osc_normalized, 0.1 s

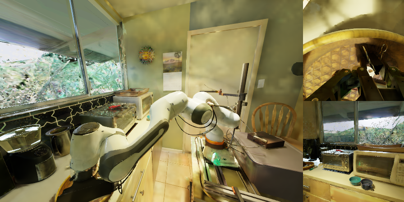R 573 601 256, 23 6 -97, 63 75 20, 26. Camera 197 759 733, 36 -91 -22, -93 -36 -3

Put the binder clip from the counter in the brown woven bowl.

[0.001, 0.002, -0.001, 0.004, -0.001, 0.001, 0.36]
